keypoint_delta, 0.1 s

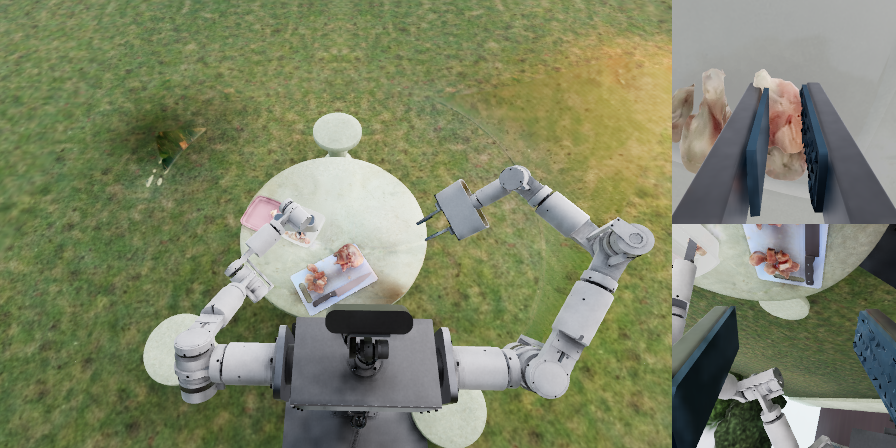R 269 1011 550, -68 72 -11, 40 24 -89, 51. L -171 1329 714, 7 98 19, 99 -5 -9, 13. Camera 1355, -2 87 50, 100 2 0

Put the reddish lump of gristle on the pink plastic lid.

R500500500502501496498499504 L500488500488500501513499498
